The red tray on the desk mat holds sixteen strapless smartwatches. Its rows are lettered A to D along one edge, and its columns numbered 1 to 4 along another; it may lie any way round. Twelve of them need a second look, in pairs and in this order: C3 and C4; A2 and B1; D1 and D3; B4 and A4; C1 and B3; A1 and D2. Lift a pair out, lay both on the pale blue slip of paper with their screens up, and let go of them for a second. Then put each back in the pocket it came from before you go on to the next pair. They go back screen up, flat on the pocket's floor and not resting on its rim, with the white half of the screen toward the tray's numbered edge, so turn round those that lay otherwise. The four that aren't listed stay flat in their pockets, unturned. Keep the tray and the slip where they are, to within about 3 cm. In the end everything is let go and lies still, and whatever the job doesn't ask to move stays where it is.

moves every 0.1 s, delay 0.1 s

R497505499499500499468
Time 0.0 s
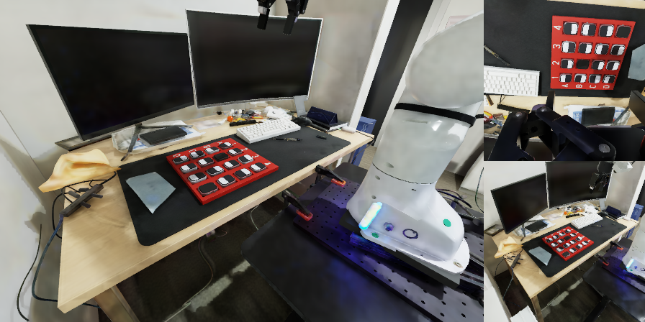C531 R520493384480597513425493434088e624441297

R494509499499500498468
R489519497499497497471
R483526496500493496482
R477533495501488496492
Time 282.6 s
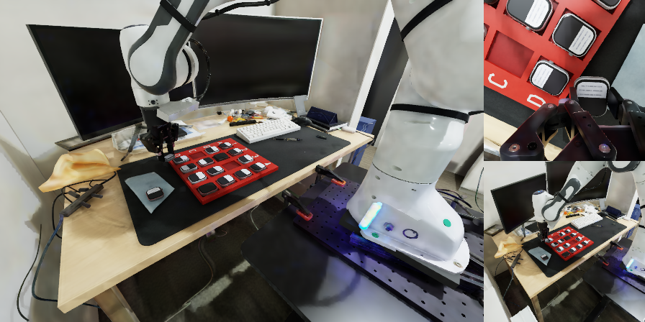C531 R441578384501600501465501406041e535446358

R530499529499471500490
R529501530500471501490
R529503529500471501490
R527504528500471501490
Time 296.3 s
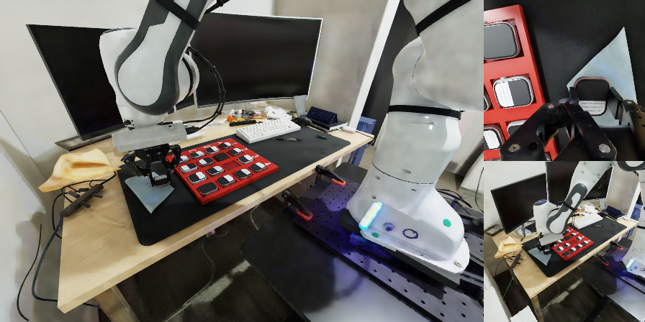C531 R447581355501600499410501457040e536441344

R543488528500525501490
R541489528501525502490
R539490528501525503490
R538492528501525504490
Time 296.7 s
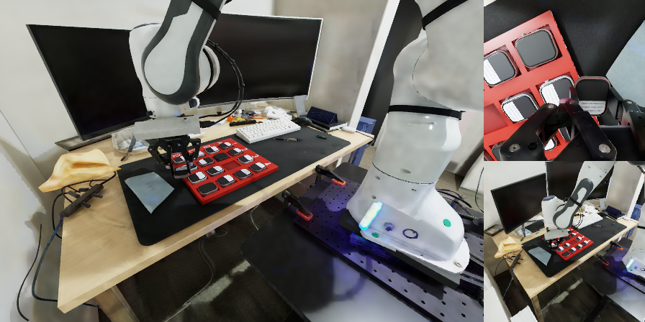C531 R459579363504600499402504481040e543437344

R537493527501525504490
R537495528501525504490
R537495528501525504490
R536497528501525504490
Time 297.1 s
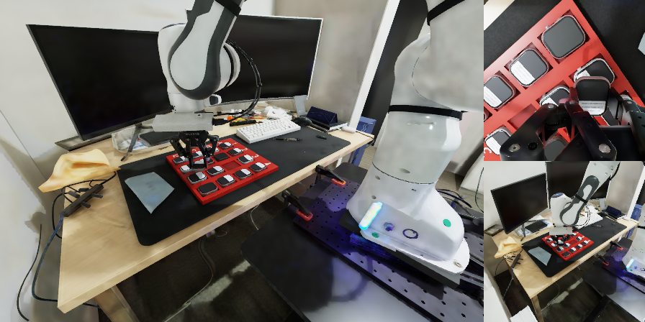C531 R471579371504600499400504505040e549433345

R536498528502525504490
R535499528502525504490
R533500526502524504490
R524499519501518504490
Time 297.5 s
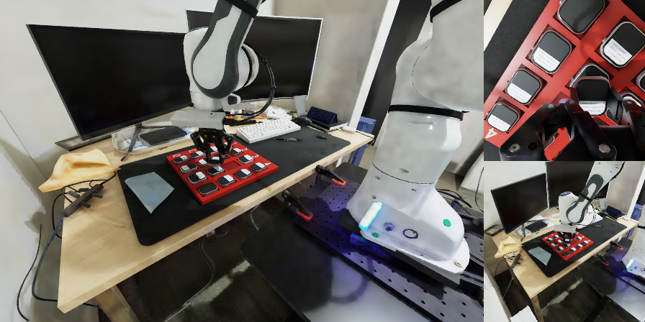C531 R481579378504600499404504527040e553431346

R520500516501518504490
R515501514501518504490
R511501512502516504490
R510502511502517504490
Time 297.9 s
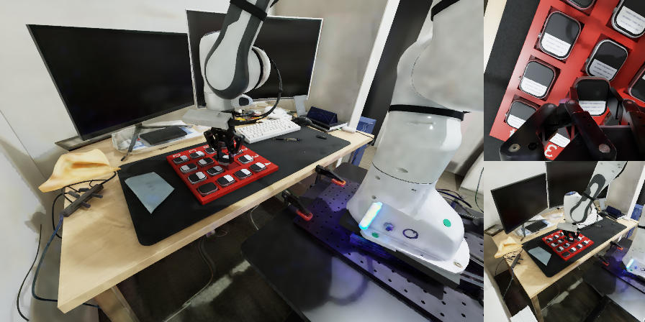C531 R489581384503600498412504547040e555430347

R508503510502518503490
R506502509502516503490
R503504508502517503490
R500505507502519504490
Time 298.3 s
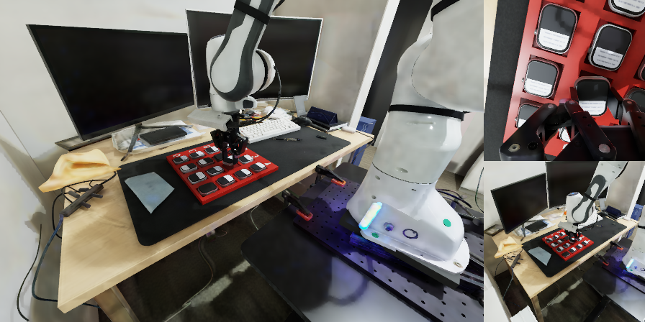C531 R492583385503600498421504561040e556430347

R499506506502516504490
R498507505502515503490
R497508505502514503490
R496507505502512502490
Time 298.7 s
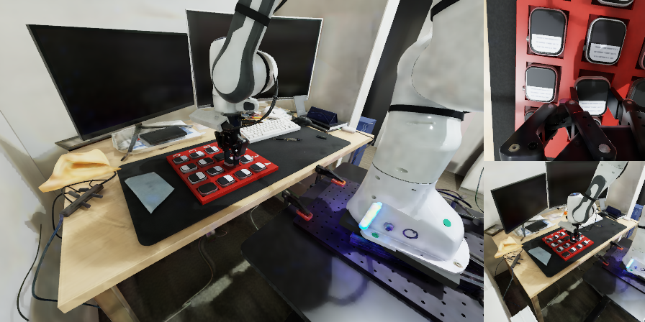C531 R493584386502600498431503573040e555430348

R496507505503509502490
R495506505503506502490
R495505505503503503490
R495504505502502503490
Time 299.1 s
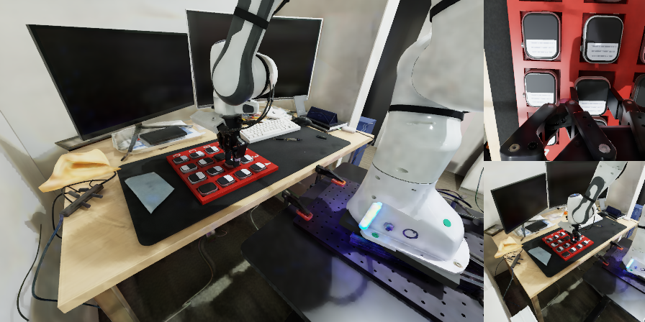C531 R494585386503600497438504578040e554431348

R495503505502501503490
R495502505502501503490
R495502505502500503490
R496502504
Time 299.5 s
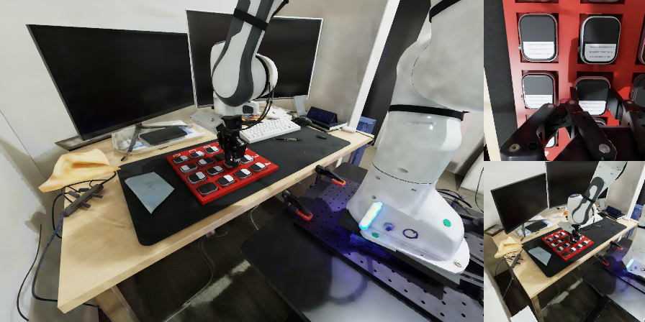C531 R493585386501600498439502579040e554431348

R498502502
hold
hold
hold
